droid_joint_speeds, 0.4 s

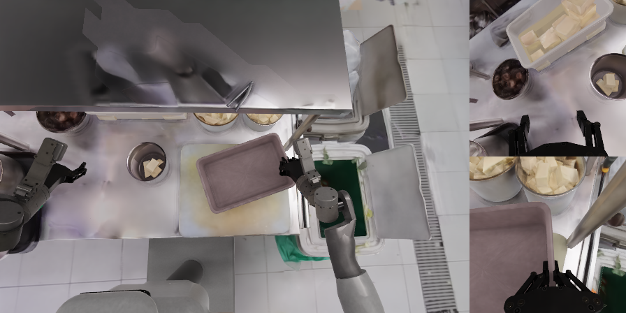R joints -33 72 29 -113 70 48 7, 443 -376 143, 65 22 -72, 32 -95 0, 4. L joints -129 78 106 -133 -143 56 62, 405 247 297, 68 -3 -73, -35 -89 -29, 71. Camera 225 -158 1054, 24 -5 -97, -1 -100 5

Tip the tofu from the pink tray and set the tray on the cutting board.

[0.40, 0.09, -0.67, -0.09, 0.87, -0.18, -0.91, 1.00, 0.00, 0.00, 0.00, 0.00, 0.00, 0.00, 0.00, 0.00]
